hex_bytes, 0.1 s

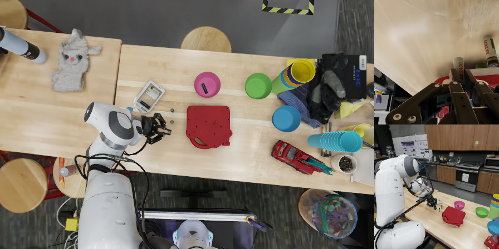R -110 890 25, 64 75 -17, 25 0 97, 14. Camera 963, -3 100 6, 100 3 0

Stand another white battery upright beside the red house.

82E7FA82E80C7FE7FAFF2
